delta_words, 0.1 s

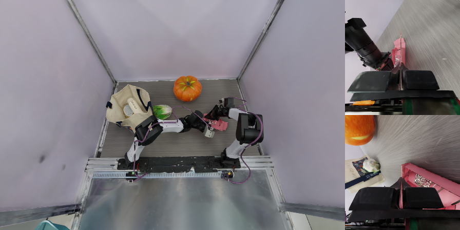R 236 909 505, -56 71 42, 65 70 -31, 1. L 239 869 408, 89 45 1, -31 64 -70, 1. Camera 951, -2 87 50, 100 3 0

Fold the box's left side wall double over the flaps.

R right 3 up 2 near 1 tipaway 1 close 1 L left 2 down 1 away 5 ccw 1 tipleft 1 close 1
